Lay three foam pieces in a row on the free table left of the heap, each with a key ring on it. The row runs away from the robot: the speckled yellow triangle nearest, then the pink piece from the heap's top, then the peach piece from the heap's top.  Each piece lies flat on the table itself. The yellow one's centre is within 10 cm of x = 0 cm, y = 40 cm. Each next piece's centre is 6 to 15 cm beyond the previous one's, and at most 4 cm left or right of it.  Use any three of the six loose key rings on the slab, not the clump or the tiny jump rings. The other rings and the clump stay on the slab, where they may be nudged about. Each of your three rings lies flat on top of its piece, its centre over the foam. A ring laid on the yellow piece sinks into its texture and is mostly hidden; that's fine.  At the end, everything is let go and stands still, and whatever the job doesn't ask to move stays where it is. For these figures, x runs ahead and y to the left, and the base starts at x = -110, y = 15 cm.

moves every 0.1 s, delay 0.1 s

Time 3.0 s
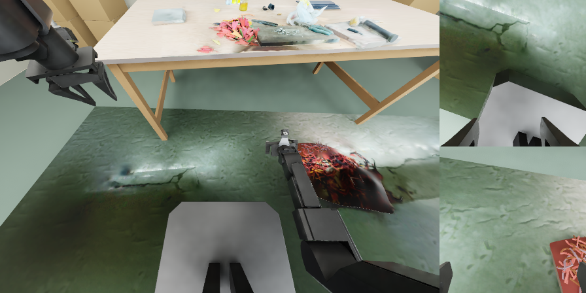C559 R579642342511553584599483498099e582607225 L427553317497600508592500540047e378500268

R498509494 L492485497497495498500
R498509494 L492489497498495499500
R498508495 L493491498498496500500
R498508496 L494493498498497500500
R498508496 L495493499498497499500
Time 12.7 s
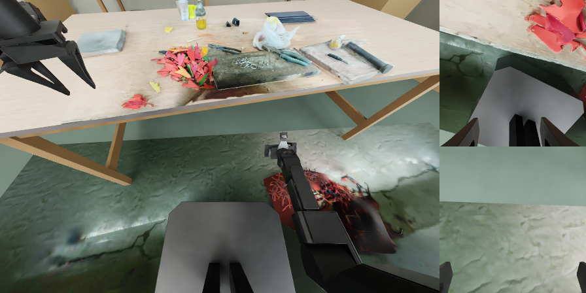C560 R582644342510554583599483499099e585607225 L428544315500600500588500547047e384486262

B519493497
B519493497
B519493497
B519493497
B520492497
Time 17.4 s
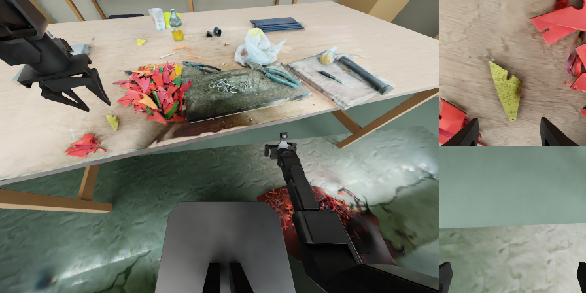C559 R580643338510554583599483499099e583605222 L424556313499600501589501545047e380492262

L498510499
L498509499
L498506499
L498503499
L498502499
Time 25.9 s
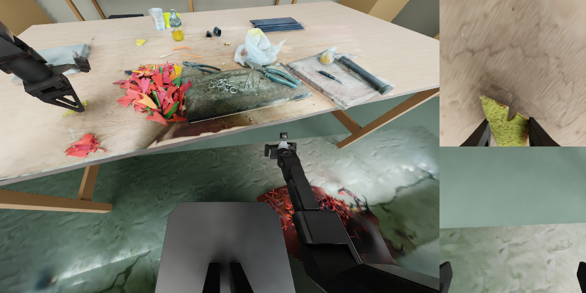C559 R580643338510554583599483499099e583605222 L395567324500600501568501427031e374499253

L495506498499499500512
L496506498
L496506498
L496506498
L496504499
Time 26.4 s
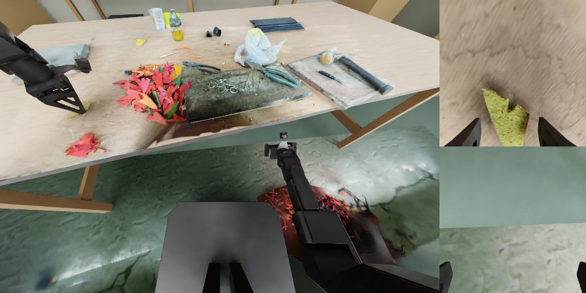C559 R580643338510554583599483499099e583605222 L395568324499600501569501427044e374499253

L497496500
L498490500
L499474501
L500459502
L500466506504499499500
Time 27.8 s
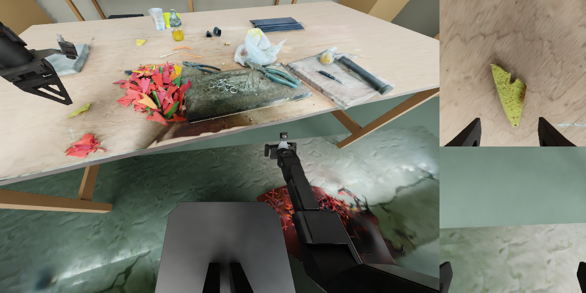C559 R580643338510554583599483499099e583605222 L394558324499600499569500428044e374497251

hold
hold
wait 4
L508497500501508501500
L515494501502516502500
L521491502503520504500
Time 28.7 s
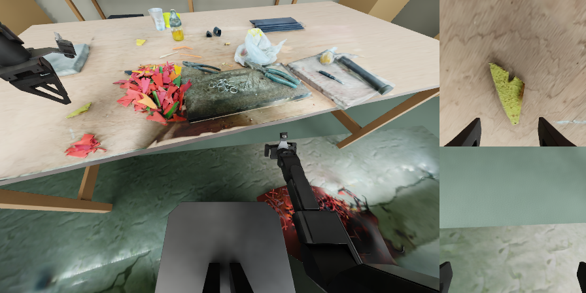C559 R580643338510554583599483499099e583605222 L395557324499600501563501423044e374497251

L525491503503522505500
L529491504504523504500
L528491504504523504500e508485511
L527492502503522504500e509484511
L525494500501522506500
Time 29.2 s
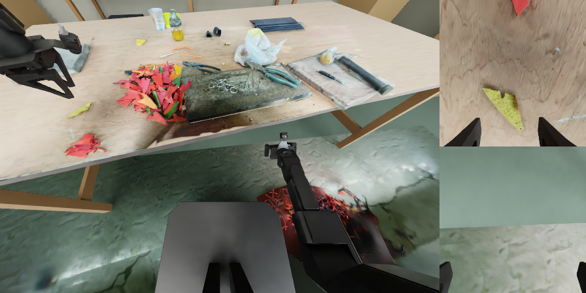C559 R580643338510554583599483499099e583605222 L404550325495599511533512406044e375494253

L526500499501522505500
L525500500502521505500
L527499500503522504500
L529499501503523503500
L530502499502522502500e507495512
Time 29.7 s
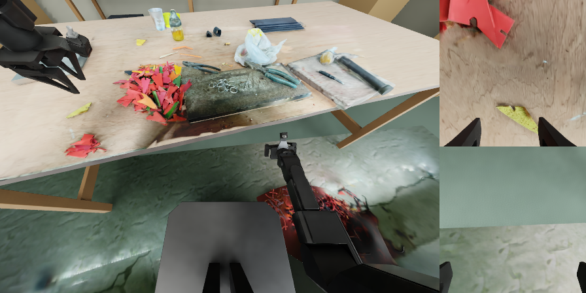C559 R580643338510554583599483499099e583605222 L414548326494598519498519402044e377491256

L528505499502522502500e506498512
L528505498503523502500
L529503500504522502500
L530508497502522502500
L531508498502523502500
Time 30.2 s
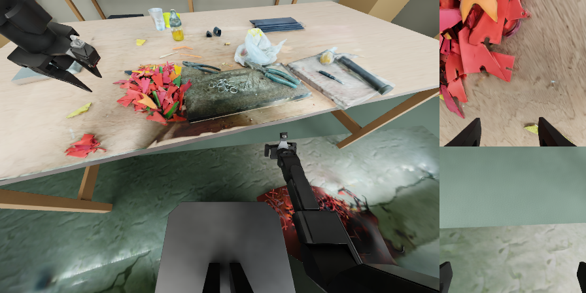C559 R580643338510554583599483499099e583605222 L424548326500596527465525410044e379492260

L536511498502519501500
L539513498501515501500
L530512497500511502500
L526513497499506501500
L522514498499503501500e510494514
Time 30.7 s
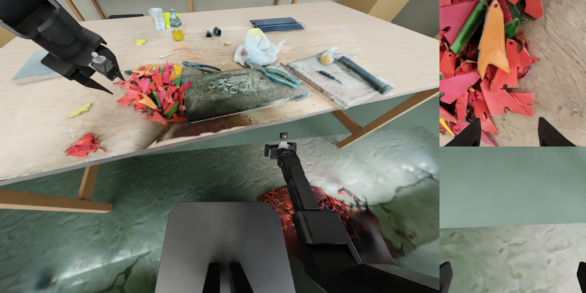C559 R580643338510554583599483499099e583605222 L436550327505595531450529419044e381495266

L523516496498504502500e511493516
L518514495498504504500
L516509496499503502500
L514509495498503501500
L513509495498503501500
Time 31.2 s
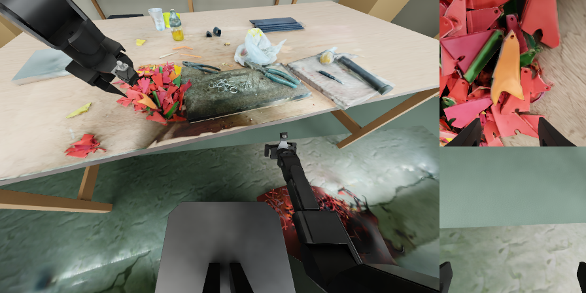C559 R580643338510554583599483499099e583605222 L442553327505595531449529419044e383493270

L512510496499503502500
L513511495498503502500
L513511495498504502500
L510510495498504502500
L507509495498503502500
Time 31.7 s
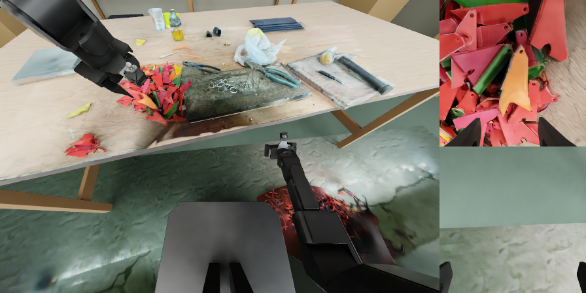C559 R580643338510554583599483499099e583605222 L445553328505595531449529419044e385493272

L505509495498502501500
L505509495498503501500
L505510495498503502500
L505509495498502502500
L504508495498502501500
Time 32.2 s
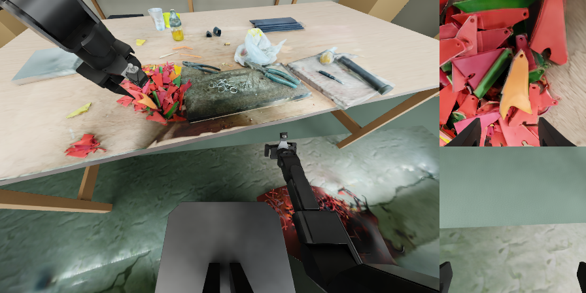C559 R580643338510554583599483499099e583605222 L446555327504595531447528420044e385493273

L502505497
L500503498
hold
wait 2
L499507503496500503500
L499512505493500504500
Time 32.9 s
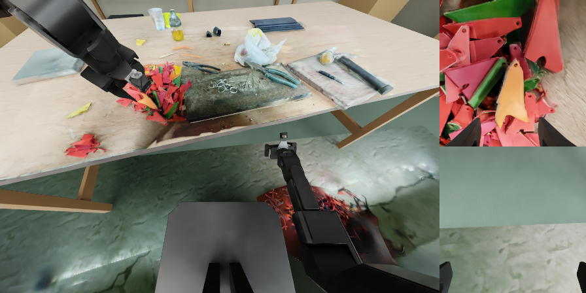C559 R580643338510554583599483499099e583605222 L447556326504596529445526420044e387493275

L501514507493499504500
L499510507495498503500
L497509505497498502500
L498508505
L499509504
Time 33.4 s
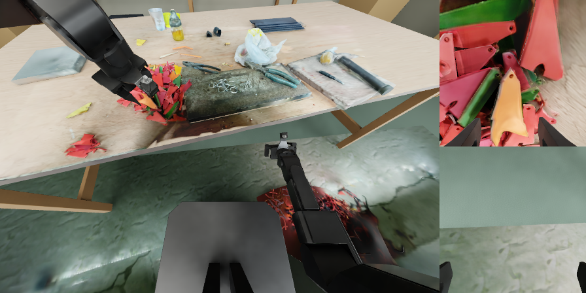C559 R580643338510554583599483499099e583605222 L447561327499598521444517419044e390493279

L499506505
L500505505
L499505505
L500504504
L499503504
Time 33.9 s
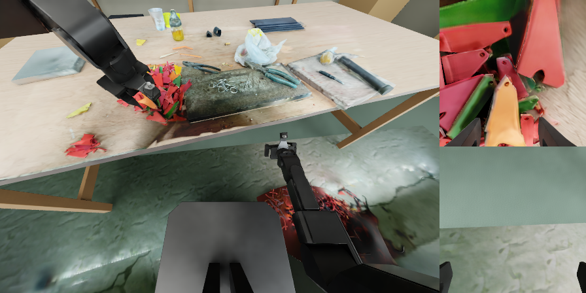C559 R580643338510554583599483499099e583605222 L447564327498598521444516419044e390494280

L499503504
L499503504
L499503504
L499503504
L499503504
L499503504
L499503504
L499503504
L499503504
L499503504
L499503504
L499503504
L499503504
L499503504500498499495
L499503504500498499495
L499503503499498500492
L498502502499499500492
L498502502500499500492
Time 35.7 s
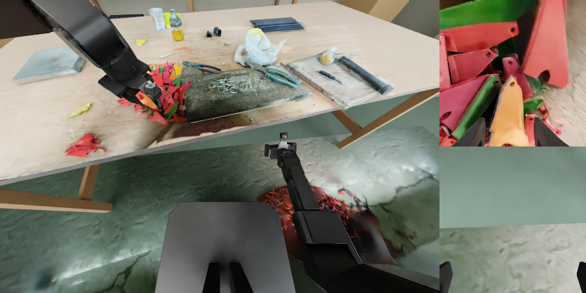C559 R580643338510554583599483499099e583605222 L447564328499598522445518419035e390495280

L498502500499499500492
L498503499499499500492
L498503499499500500492
L498503499499500501492
L499503498499500500492
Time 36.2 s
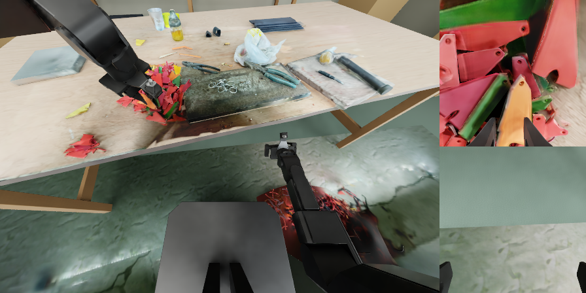C559 R580643338510554583599483499099e583605222 L447564329500598522446518418018e390495280

L499503498499500500492
L500502498499500500494
L500502498499500500495
L500503498500500500495
L500503497500501500495
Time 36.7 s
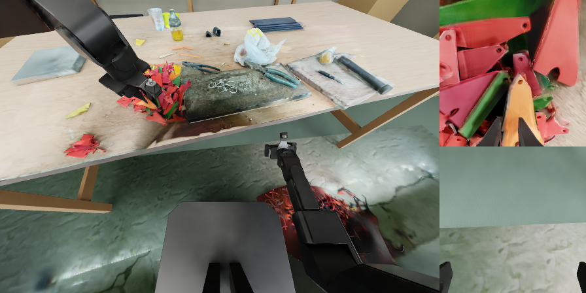C559 R580643338510554583599483499099e583605222 L447564330499598522446518418012e390495280

L500503497499501500495
L500498497499500500506
L500493496
L500481495
L501468497
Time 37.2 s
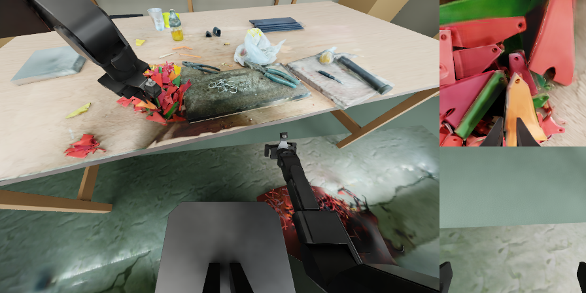C559 R580643338510554583599483499099e583605222 L447564327499599517446514417008e391494280

L501470503504501500506
L502480505505501500500
L502491503503500500506
L502492502503500500506
L502492502
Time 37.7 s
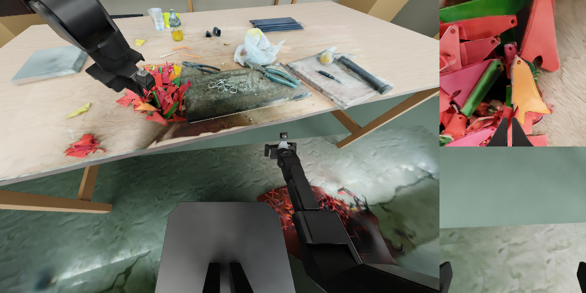C559 R580643338510554583599483499099e583605222 L446558327498598519446515417001e391490279

L503492502502501499506
L503492502
L502494502
L501497501
hold
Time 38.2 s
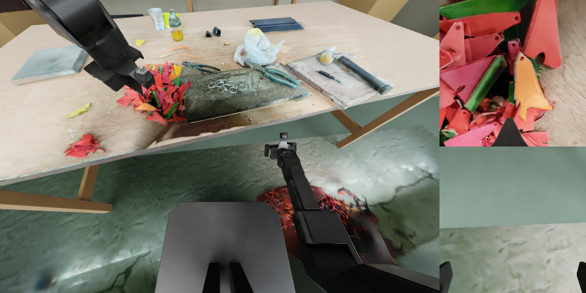C559 R580643338510554583599483499099e583605222 L446557328499598520446516417000e391489278

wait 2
L498502498497494498524
L496505496494488496524
L490508497493485496535
L486511497492484496520
L485511499493485497511
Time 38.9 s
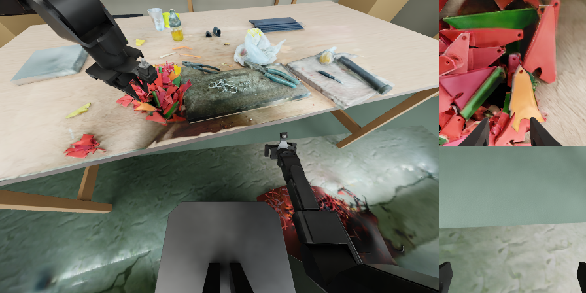C559 R580643338510554583599483499099e583605222 L447558325504599512460512409041e391488278

L487511501494487498500
L490512501497492499500
L491513502499496500500
L493511501
L496513499498498500500
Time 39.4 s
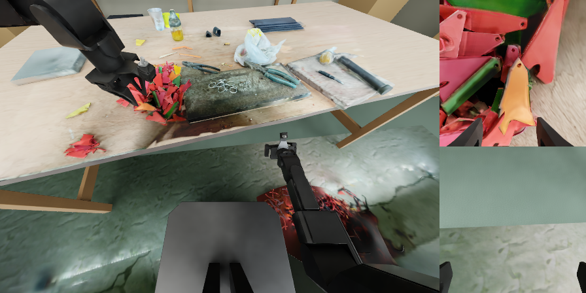C559 R580643338510554583599483499099e583605222 L445561325505600508469509405041e390489277

L496514500
L496515500
L497512500
L497510500
L497510501
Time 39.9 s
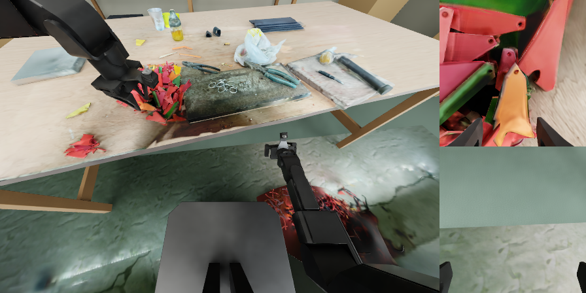C559 R580643338510554583599483499099e583605222 L444564325504600508470509405041e390491278

L497510500
L497510500
L496510500
L496510500
L496510500
L496510500
L496510500
L496510500
L496510500
L496510500
L496510500
L496510499
L496510499
L496510500
L496510499
L498504500
L500498500
L499498500504498498500
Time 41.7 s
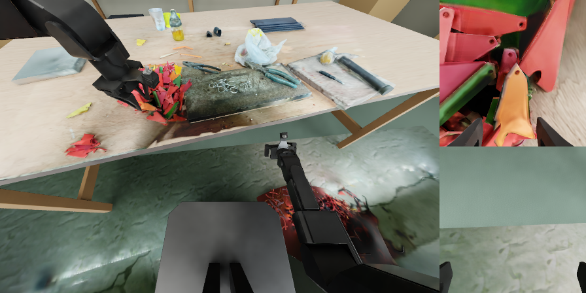C559 R580643338510554583599483499099e583605222 L445564325505600508470509405041e388492276

L498499500510499497500
L496502495512500495495
L496507491511501494495
L499513490504500496500
L501513492
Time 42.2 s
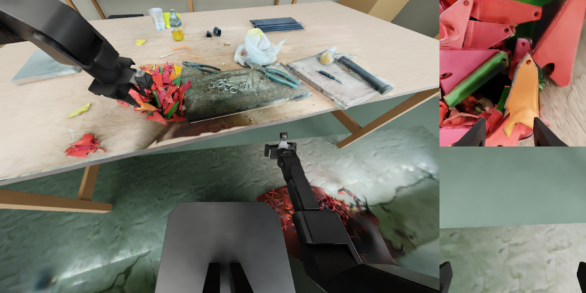C559 R580643338510554583599483499099e583605222 L443563326511596527472529408036e383495270

L502509497
L502508498
L502508499
L502509499
L501508499
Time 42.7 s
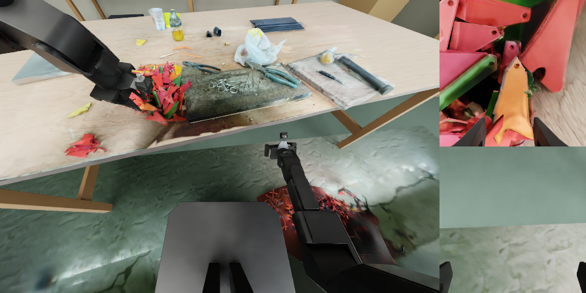C559 R580643338510554583599483499099e583605222 L444565326511596526473528408036e382496269

L501508499
L501507499
L501507499
L501507499
L501507499
L501507499
L501506499
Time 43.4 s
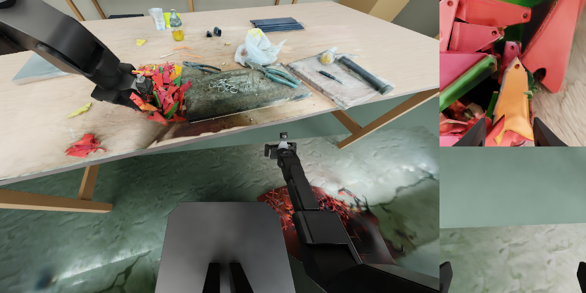C559 R580643338510554583599483499099e583605222 L444565326512596526473529408036e382497269

L501506499
L501506499
L501506499
L501506498
L501506498
L501506499
L501506499
L501506499
L500500499
L500494499
L504494498
L506496499
L508497498
L506500497
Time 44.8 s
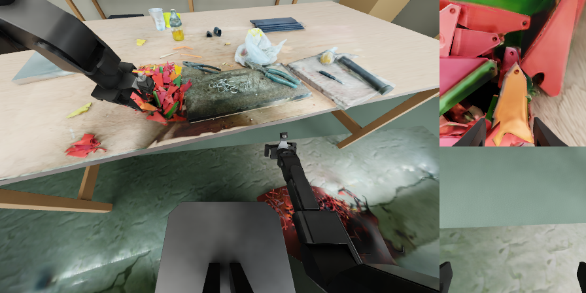C559 R580643338510554583599483499099e583605222 L445564325512596525474528408036e382496270

L503504498
L501504499
L500505498
L501508497
L500508497
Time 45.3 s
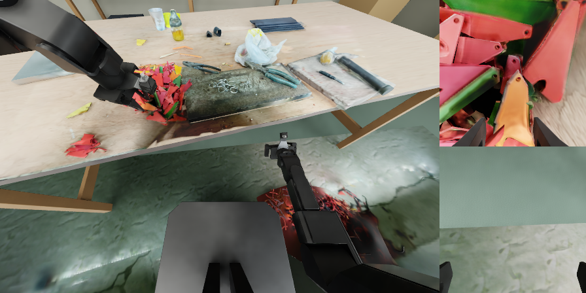C559 R580643338510554583599483499099e583605222 L446565325512596527473529408036e383496270

L500506497
L500505497
L500505497
L500505497
L500505497
L500504497
L500504497
L500504498
L500504498
L500504498
L500504498
L500504498
L500504498
L500504498
L500504498
L500503498495501502500
L501503499490501503500
L501503501492501503500
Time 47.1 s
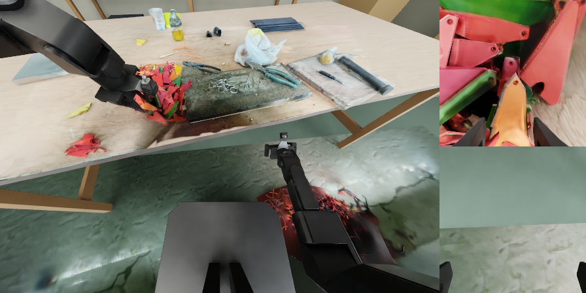C559 R580643338510554583599483499099e583605222 L446565325510597521472523407036e383497271

L499502503
L500503502499499500495
L500503501499499500495
L500503500499500501492
L499503500499500501492
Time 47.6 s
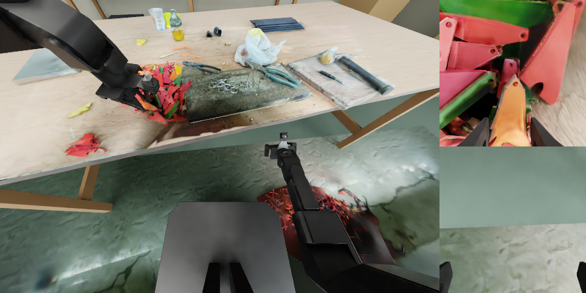C559 R580643338510554583599483499099e583605222 L446565325510598520472522407031e385495273

L499503500499500501492
L499503500499500501495
L499503500499500500506
L499503500
L499503500
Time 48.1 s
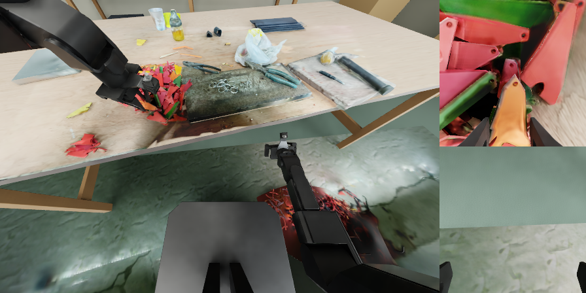C559 R580643338510554583599483499099e583605222 L446565325510598520471522407031e385495273

L499503500
L499503499
L499503500
L499503499
L499503499
L499503499
L499503499
L499503500
L499503500
L499503500
L499503499
L499503499
L499503499
L499503499
L499503499
L499503500
L499498499
L498493499
L498481498
L497469501
L497471507503499501500
L498482508503499500500
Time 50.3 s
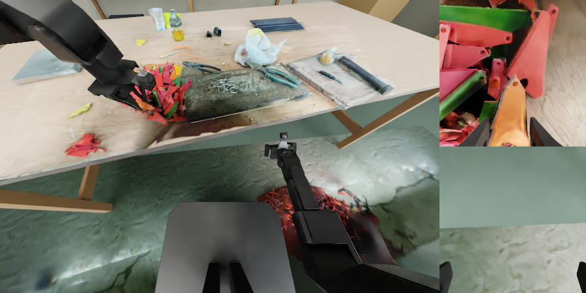C559 R580643338510554583599483499099e583605222 L446560323509598517470519406031e385493273

L498493505
L498493506
L498493506502498500500
L498493506502498500500
L499493505
L499495505
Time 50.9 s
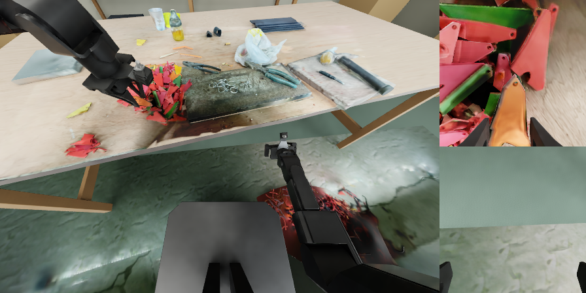C559 R580643338510554583599483499099e583605222 L446559323509598517470519406031e385491272

L500497503
hold
hold
hold
hold
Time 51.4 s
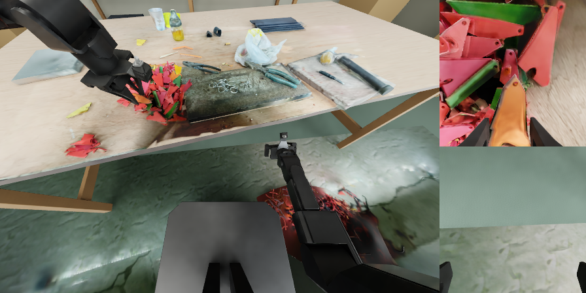C559 R580643338510554583599483499099e583605222 L446558324509598518471520406031e386490272

hold
L489497508500492500500
L478493516499483500500
L469492521499479501500
L467492522499479501500
L466494520498478500500
L465494521499478500500
